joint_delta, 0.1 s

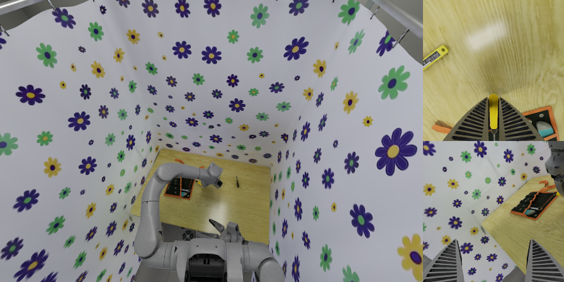R joints -143 4 9 -166 5 -43 66, 169 31 185, 40 87 -30, 65 -50 -57, 119. L joints -30 10 120 -99 -21 56 -61, 487 55 52, 14 25 -96, -88 48 0, 15. Camera -62 -25 1293, 62 2 -79, 3 -100 -1

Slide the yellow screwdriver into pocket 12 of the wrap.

L532501474540460596501494
